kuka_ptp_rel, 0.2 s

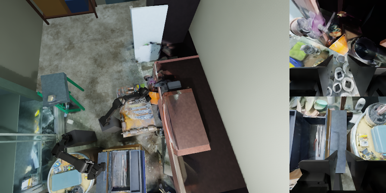R joints -139 118 112 -72 21 57, 373 39 287, 38 -15 -91, -33 -94 2, 20. L joints -76 141 90 -3 1 0, -136 749 58, -13 57 -81, 97 24 1, 36. Camera 292 529 1458, -28 12 -95, 41 91 0

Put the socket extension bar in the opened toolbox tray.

R: GRIP(20.2)
L: PTP_REL {A1 -0.11, A2 -0.05, A3 0.15, A4 -0.30, A5 -0.22, A6 -0.29}
L: GRIP(35.9)
